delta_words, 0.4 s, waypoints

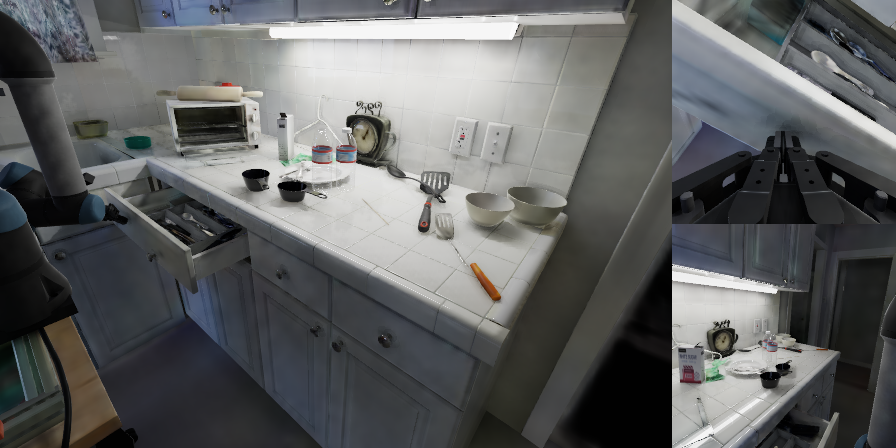R -696 509 956, 46 71 53, 89 -35 -30, 1. Camera 620, 1 47 88, 100 -2 0

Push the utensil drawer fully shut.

R right 17 away 21 tipaway 0 close 1
